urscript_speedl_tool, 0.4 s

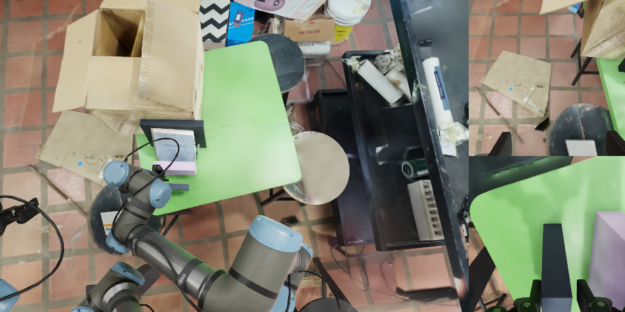R -215 1139 120, 26 97 0, 3 -1 100, 37. L -534 809 37, -6 88 47, 99 0 12, 87. Camera 1270, 5 98 21, 100 -5 0

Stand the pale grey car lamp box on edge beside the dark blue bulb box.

speedl(in_tool([-0.001, 0.001, -0.047, 0.00, 0.00, 0.00]), a=5) # right
rq_move(147) # right
speedl(in_tool([0.000, 0.000, 0.000, 0.00, 0.00, 0.00]), a=5) # left
rq_move(1) # left
